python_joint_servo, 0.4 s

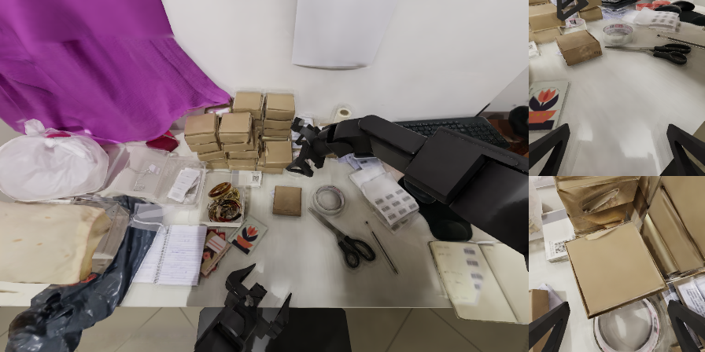R joints -46 20 65 -47 -33 41 18, 630 -63 62, 23 64 -74, 94 -33 0, 98. L joints -35 -4 -19 98 -16 -15 1, 287 16 43, 71 -56 -43, -62 -79 -1, 98. Torso joints 20. Base. Camera 219 22 624, 52 1 -86, 0 -100 -1
right.servo_j([-0.798, 0.344, 1.126, -0.828, -0.577, 0.716, 0.306])
right.gripper.move(0.098)
left.servo_j([-0.604, -0.076, -0.326, 1.717, -0.273, -0.261, 0.024])
left.gripper.move(0.098)
torso.move(0.020)
base.move(0.000, 0.000, 0.000)

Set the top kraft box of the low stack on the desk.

right.servo_j([-0.808, 0.307, 1.134, -0.781, -0.565, 0.716, 0.290])
right.gripper.move(0.100)
left.gripper.move(0.100)
